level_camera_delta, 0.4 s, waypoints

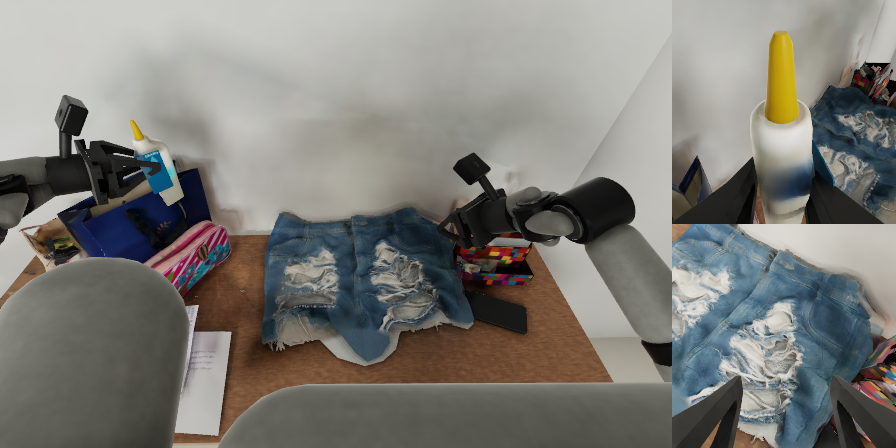R 220 444 443, -42 72 56, 80 0 60, 55. L -315 325 467, 74 26 62, 65 0 -76, 27. Base. Camera 687, 0 71 70, 100 0 0

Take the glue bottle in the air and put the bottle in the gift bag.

R597570502485549494501 L389498538500474500473 B500500500
